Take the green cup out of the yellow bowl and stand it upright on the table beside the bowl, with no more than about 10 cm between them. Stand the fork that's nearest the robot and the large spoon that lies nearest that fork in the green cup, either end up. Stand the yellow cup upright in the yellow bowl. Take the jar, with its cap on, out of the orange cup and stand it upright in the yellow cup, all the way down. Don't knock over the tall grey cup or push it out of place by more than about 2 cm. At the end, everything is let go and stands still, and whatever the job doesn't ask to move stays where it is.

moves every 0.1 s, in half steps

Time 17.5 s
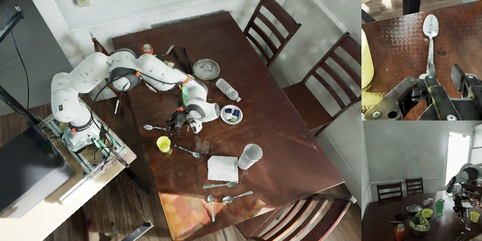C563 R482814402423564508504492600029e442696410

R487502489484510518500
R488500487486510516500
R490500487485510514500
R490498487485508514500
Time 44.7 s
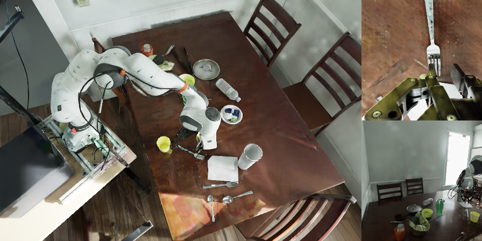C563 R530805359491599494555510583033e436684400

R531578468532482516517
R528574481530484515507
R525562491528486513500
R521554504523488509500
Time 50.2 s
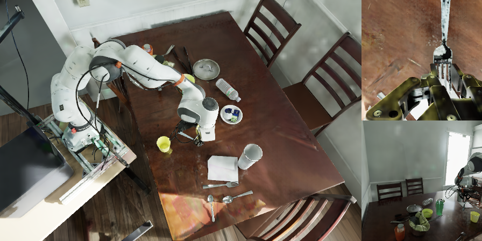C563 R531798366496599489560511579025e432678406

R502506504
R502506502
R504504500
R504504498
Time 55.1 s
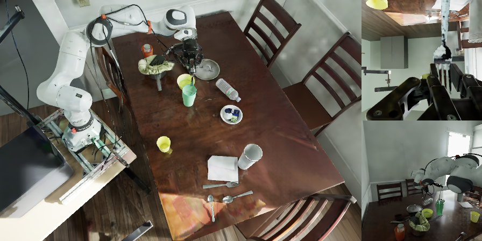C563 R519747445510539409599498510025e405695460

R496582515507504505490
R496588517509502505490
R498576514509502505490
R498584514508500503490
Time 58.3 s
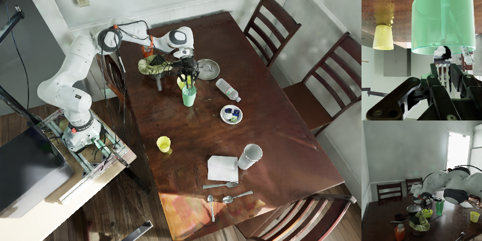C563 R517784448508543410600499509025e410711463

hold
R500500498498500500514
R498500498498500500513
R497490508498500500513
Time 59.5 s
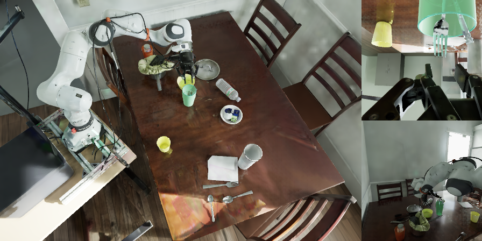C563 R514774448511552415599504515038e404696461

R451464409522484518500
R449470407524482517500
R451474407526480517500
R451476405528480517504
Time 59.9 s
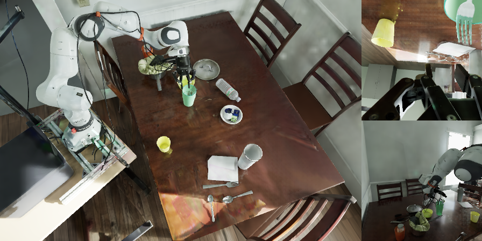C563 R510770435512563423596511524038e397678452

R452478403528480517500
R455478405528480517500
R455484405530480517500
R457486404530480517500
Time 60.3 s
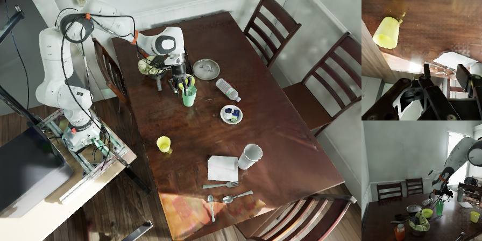C563 R504770422513574434592515535042e393664438

R461488408530482515500
R463494408530482515500
R465498407532482516500
R469500409532482514500
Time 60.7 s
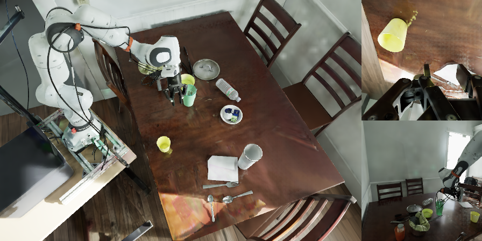C563 R498771410511583446587518546042e391654420

R473504404532482514505
R477508402532482514505
R481512404530484515500
R483520403530484513500
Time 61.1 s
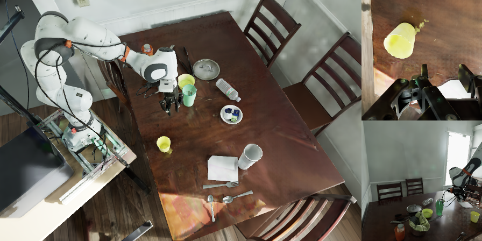C563 R493775398508591460580518557047e390650404

R487526403528484513500
R487532407528486513500
R490540411528486515500
R494546414526488513500
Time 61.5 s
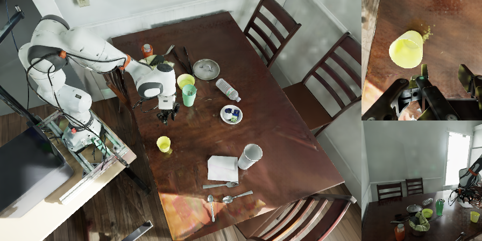C563 R488782389502597478573514567047e390650399

R502546415519488512500
R511536422507492507500
R514536434501494506500
R514534448501494506500
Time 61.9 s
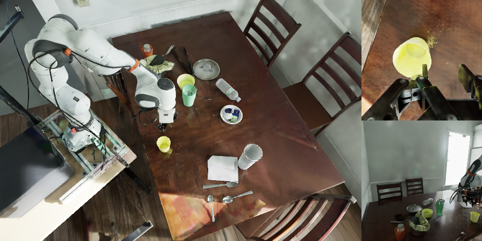C563 R485789383498599489568510573047e394651403

R513532454501496506500
R515526454498498504500
R519518456498498502500
R521514457498500502500
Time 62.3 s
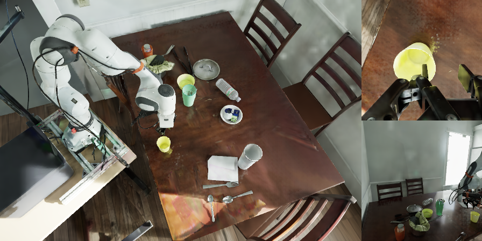C563 R483794381495600492565509576047e398653407

R521512459498500502500
R523510459498500502500
R523510459498500502500
R524506461
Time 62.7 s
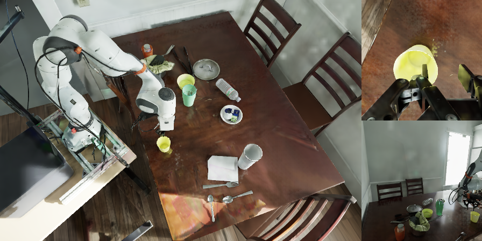C563 R482796381494600494563508577047e400654408

R524502463
R524498465
R526496467496504500500
R526496467496504498500
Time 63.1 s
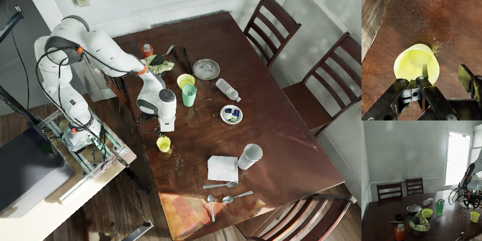C563 R483797379494600494563508577047e401655408

R521496471
R512498481
R505500491
hold
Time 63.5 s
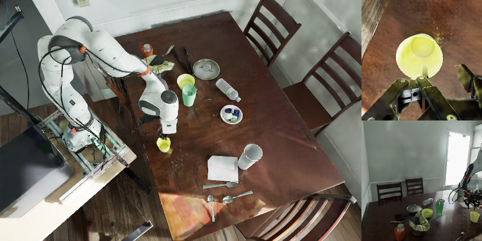C563 R486797376495600492564509576047e403656410

R496500502
R495498505
R495498505
R496496504
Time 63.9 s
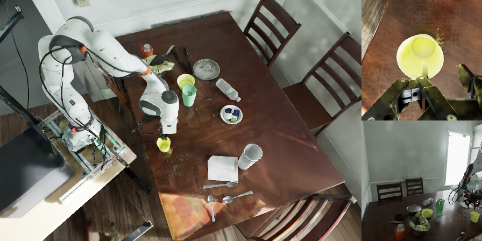C563 R486797376494600492564510576047e404656410

R496496504
R498496504
R498496504
R498496504
R498496504
R498496504
R498498502
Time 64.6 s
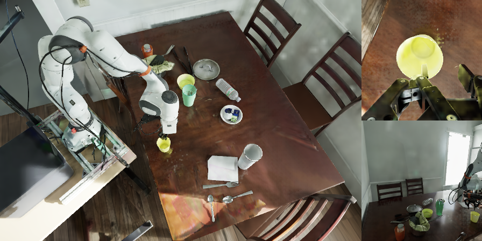C563 R486797376494600492564510576047e403656410

hold
hold
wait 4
R500522500
R506544497
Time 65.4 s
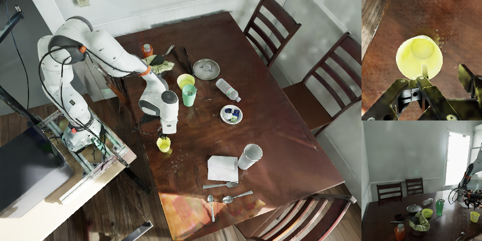C563 R485797377494600494564509577047e404656410

R506566497
R507584489
R508582483492500499500
R508574479492500499500
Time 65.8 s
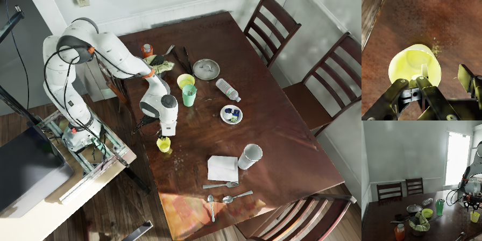C563 R484805378493600496564507577047e408659413

R510554481492500499500
R512540482494500499500
R516526484494500497500
R518520484496500496500
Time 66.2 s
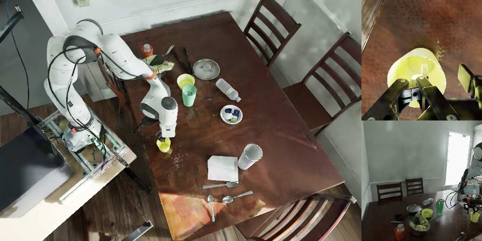C563 R483809378492600495563509577047e411662414

R518516484496500496460
R516516484496502496460
R516516486494502497460
R516516486494502497466
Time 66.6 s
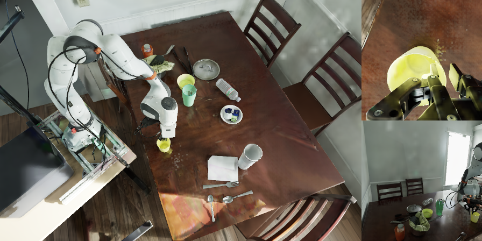C563 R484809377493600495564509577018e412662414

R513516488496500496477
R509514491496500498487
R505508493
R503508494
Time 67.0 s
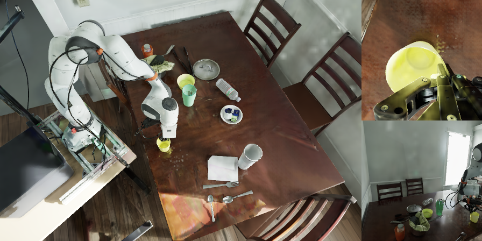C563 R485810377494600494564509576004e413663415

R500508496
R500508496
R500508496
R500508496
R500508496
R496496496
R490484497
R488458499
R484432504
R477404529
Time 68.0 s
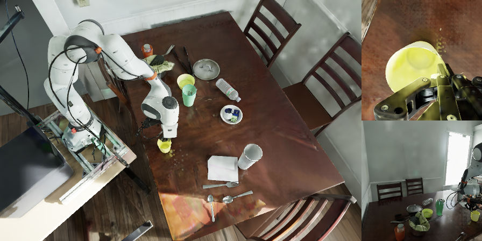C563 R487806374495599490563511577004e410661414

R467386560
R464380591508504503496
R464380609511504505496
R464416587513504505496
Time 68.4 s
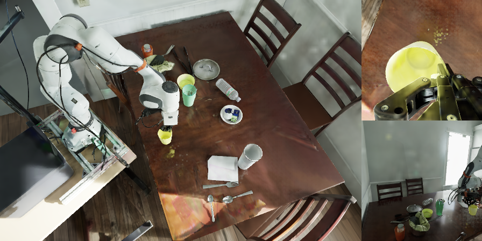C563 R488790384496599488563511577004e399654409

R462448557511504505496
R463476526509504505496
R463492508505504505496
R464498506503504506496
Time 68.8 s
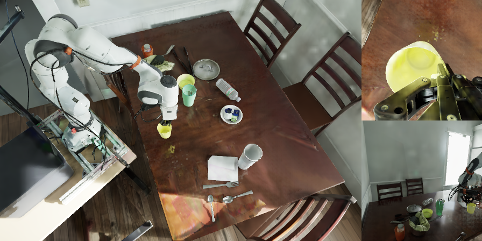C563 R487786388497600492563509577004e393651403

R469498508501504506496
R475496509503502506496
R483494508
R493494505
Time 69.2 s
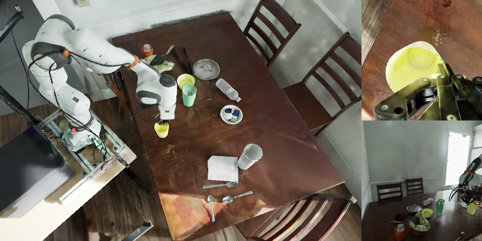C563 R483786389494600492564510576004e392650401

R498496500
hold
hold
R504502498
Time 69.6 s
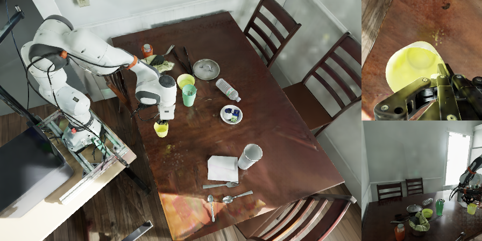C563 R483786389494600494564509576004e391650399

R504502498
R504502498
R504502498
R504502498
R504502498
R504502498
R504502498
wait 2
R504500502
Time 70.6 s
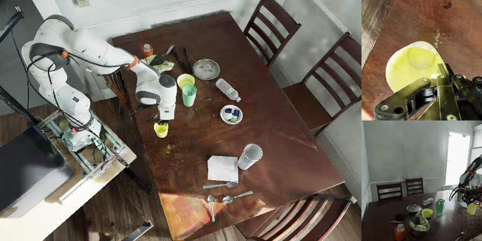C563 R483786389493600493564510576004e391650400

R504498502
hold
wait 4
R494486519
R486470536
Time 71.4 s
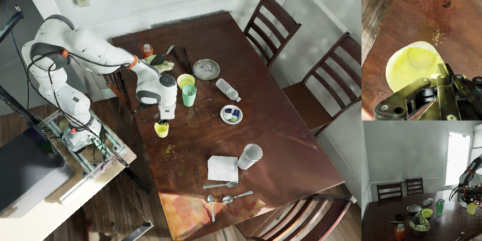C563 R483785389494599492564510576004e391650400

R482448569
R477428597
R478426609506498499496
R480430607506498497496
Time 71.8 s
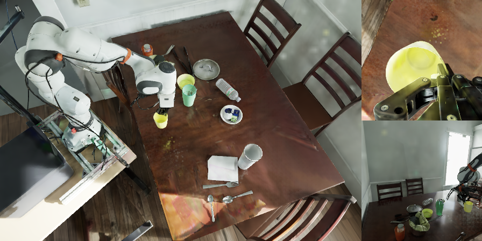C563 R482778402493599491563511577004e386649394

R481440597504496498496
R482458567
R483466564500488500496
R486470568500482500496
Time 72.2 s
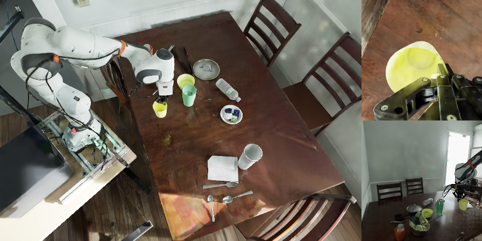C563 R481772415495600493560509579004e383648391

R489468580500476500496
R490472566500478500496
R494476569500476502496
R496480573500474502496
